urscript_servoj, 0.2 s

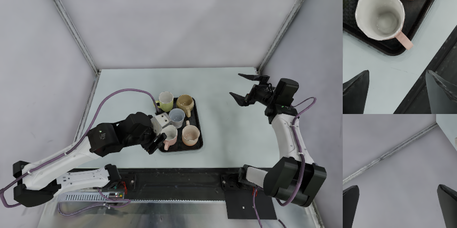R joints -17 70 54 -9 -45 98, 365 -263 289, 82 50 -30, -46 23 -86, 86. L joints -61 57 62 -52 -6 -3, 138 91 221, 42 -55 -72, -81 -58 -2, 60. Camera -119 12 854, 51 2 -86, 1 -100 -2
servoj([-0.2919, 1.2296, 0.9433, -0.1604, -0.7936, 1.7074]) # right
rq_move(2) # right
servoj([-1.0640, 0.9939, 1.0806, -0.9072, -0.0977, -0.0570]) # left
rq_move(79) # left

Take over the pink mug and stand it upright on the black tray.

halt
